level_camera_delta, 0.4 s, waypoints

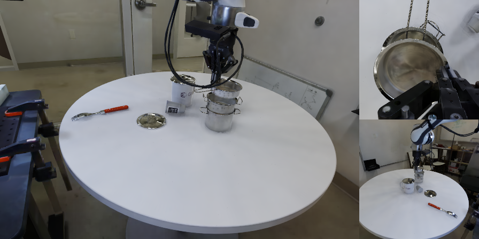R 131 248 668, -2 100 0, -63 -1 78, 3. Camera 393, 3 52 86, 100 -6 0

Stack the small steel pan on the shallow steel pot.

R492512492498500496497
